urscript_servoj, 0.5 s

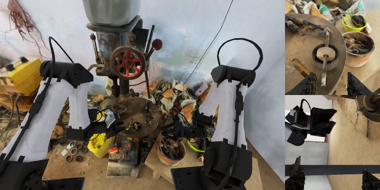R joints -26 154 56 -47 -72 -66, 230 -175 411, 21 96 -19, 11 -21 -97, 61. L joints -10 154 37 75 52 35, 298 42 374, 30 -87 -40, -94 -33 1, 36. Camera -63 -8 915, 75 -11 -65, -9 -99 6
servoj([-0.4620, 2.6851, 0.9723, -0.8287, -1.2611, -1.1533]) # right
rq_move(89) # right
servoj([-0.1826, 2.6911, 0.6417, 1.3170, 0.9116, 0.6185]) # left
rq_move(158) # left

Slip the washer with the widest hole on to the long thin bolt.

rq_move(88) # right
servoj([-0.1800, 2.6720, 0.6393, 1.3162, 0.9338, 0.6216]) # left
rq_move(157) # left
